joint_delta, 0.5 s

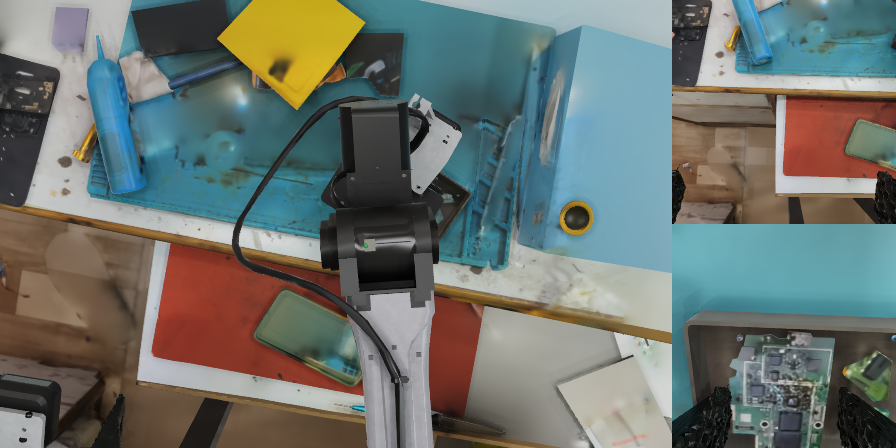R joints 15 138 127 -74 4 35, 475 -26 65, 11 -5 -99, -35 -94 0, 53. L joints 13 77 99 -83 5 10, 276 202 308, 48 2 -87, 3 -100 -1, 94. Camera 537 23 852, -15 -1 -99, 20 -98 -2

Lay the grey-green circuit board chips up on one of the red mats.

R498502500499497496487
